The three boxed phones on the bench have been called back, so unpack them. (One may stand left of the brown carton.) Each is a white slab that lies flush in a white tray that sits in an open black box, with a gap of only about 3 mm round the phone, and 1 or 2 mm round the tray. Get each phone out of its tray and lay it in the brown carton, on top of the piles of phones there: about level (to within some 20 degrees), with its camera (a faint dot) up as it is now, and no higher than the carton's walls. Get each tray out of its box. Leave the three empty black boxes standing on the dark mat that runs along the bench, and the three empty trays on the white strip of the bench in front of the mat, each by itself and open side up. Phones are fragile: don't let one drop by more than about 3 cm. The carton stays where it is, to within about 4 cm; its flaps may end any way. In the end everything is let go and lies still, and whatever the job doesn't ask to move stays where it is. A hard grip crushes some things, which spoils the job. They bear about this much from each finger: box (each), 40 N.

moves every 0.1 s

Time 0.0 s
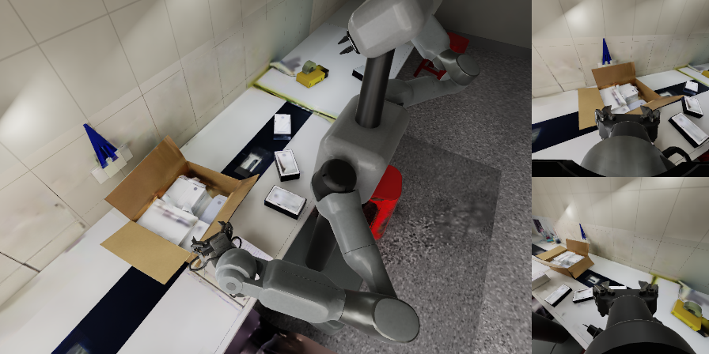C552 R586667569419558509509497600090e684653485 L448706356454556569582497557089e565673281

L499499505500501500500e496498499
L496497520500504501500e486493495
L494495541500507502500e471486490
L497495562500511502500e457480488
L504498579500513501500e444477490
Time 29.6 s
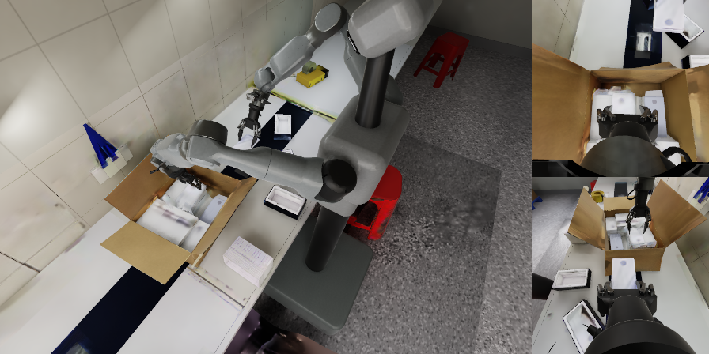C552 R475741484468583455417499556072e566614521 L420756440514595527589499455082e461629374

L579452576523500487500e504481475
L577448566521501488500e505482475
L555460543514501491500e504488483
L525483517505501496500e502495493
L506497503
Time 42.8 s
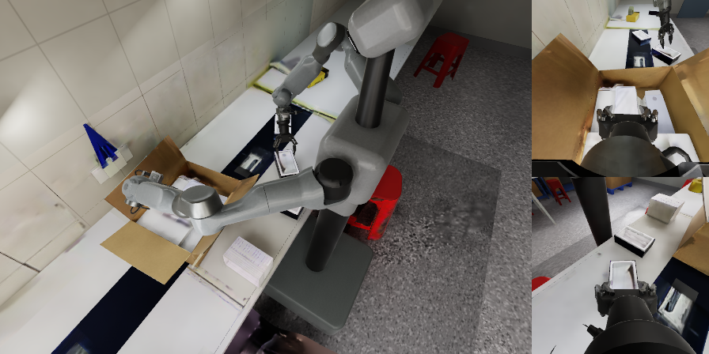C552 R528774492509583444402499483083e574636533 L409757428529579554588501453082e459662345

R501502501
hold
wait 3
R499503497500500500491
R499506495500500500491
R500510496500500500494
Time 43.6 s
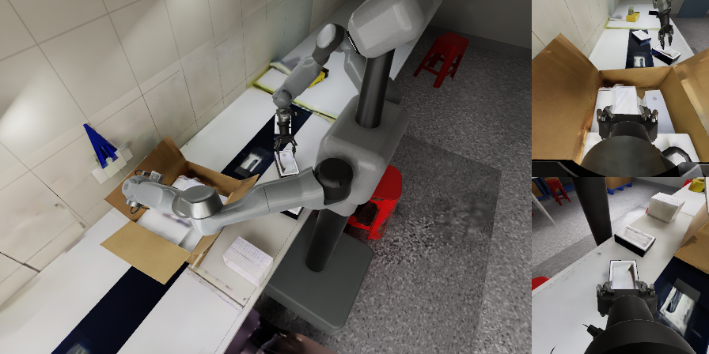C552 R529776491509582444401499483075e574638534 L409757428529579554588501453082e459662345

R500510497e504513504
R500508499e507513505
R499506499
R499506500
R499506500
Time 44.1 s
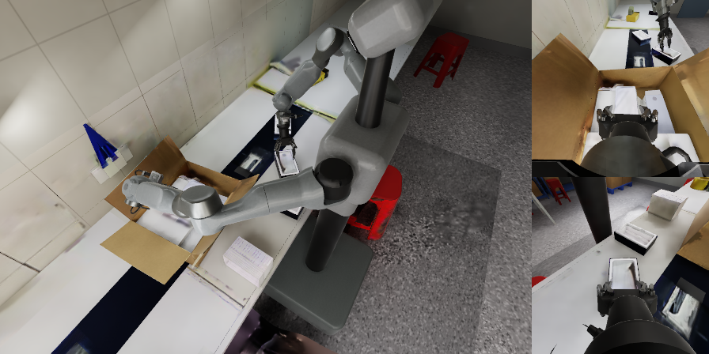C552 R529780491509582444401499483075e575642535 L409757428529579554588501453082e459662345

R499506500e505510503
R500506499e506511504
R500505499
R500503499
R500502500
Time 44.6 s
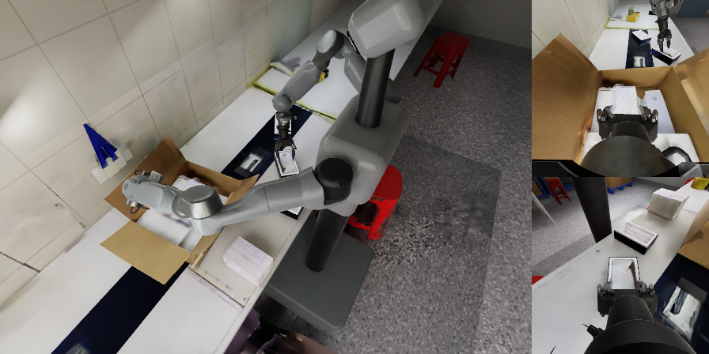C552 R529781490509582444402499482073e576645536 L409757428529579554588501453082e459662345

hold
hold
hold
R500501500501500500485
R500501500501500500485
R500501500500500500487
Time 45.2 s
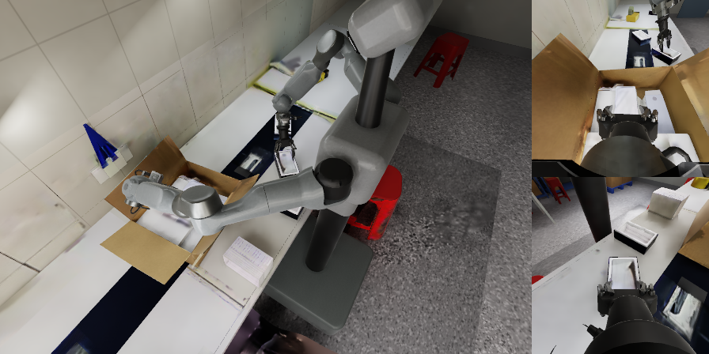C552 R528781491509583444402499483072e576645536 L409757428529579554588501453082e459662345

R500501500500500500487
R500501500500500500487
R500496500
R500491500
R500483500
R499476499
R499483499e513494503
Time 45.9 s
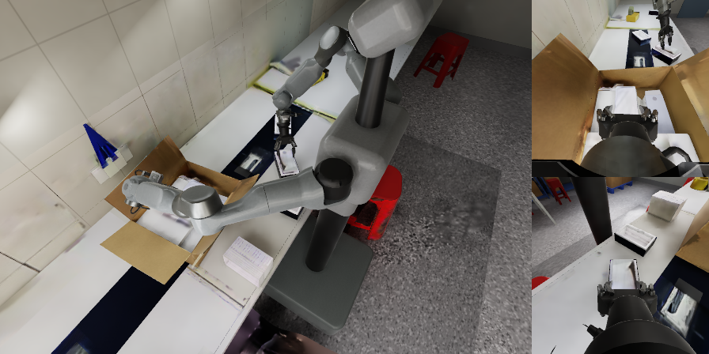C552 R529776491509583445402499483072e578642536 L409757428529579554588501453082e459662345

R499492499e509500503
R500497498
R500498498
R500498498
R500498498
R500498499
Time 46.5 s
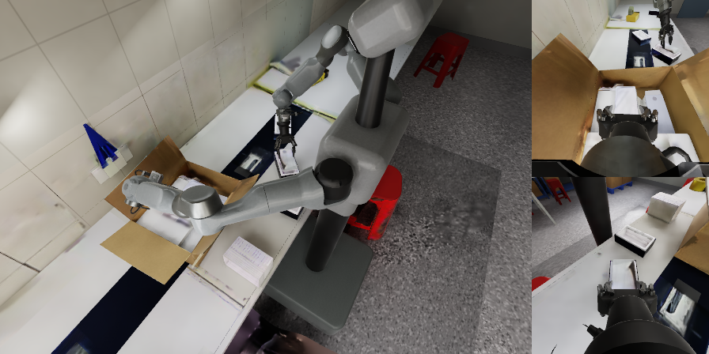C552 R529775491509583445402499483072e580642536 L409757428529579554588501453082e459662345

R499499500
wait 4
R491497499500503501490e499498499
R468488495501510502490e497494498
R440475492502519504490e493487496
R420461488501525505490e490481493
